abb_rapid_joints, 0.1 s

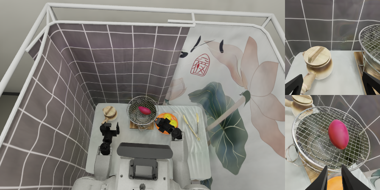R joints 14 -7 3 120 31 -18 57, 484 -89 238, 60 64 -48, 80 -51 32, 21. L joints -32 3 3 -127 4 25 0, 442 243 227, 94 0 -34, 0 -100 0, 89. Camera 46 9 1389, 49 1 -87, 5 -100 2
T_ROB_R: MoveAbsJ [13.8,-7.0,2.8,119.6,30.9,-18.2,57.5], vmax, fine, tool0;
T_ROB_R: g_MoveTo 20.9;
T_ROB_L: MoveAbsJ [-31.8,2.9,2.6,-126.8,3.8,25.2,0.2], vmax, fine, tool0;
T_ROB_L: g_MoveTo 89.0;

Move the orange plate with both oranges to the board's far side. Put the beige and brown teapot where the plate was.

T_ROB_R: MoveAbsJ [17.3,-11.2,5.6,117.3,39.3,-18.0,48.8], vmax, fine, tool0;
T_ROB_R: g_MoveTo 21.6;
T_ROB_L: MoveAbsJ [-31.8,3.0,2.8,-126.6,4.0,24.9,0.4], vmax, fine, tool0;
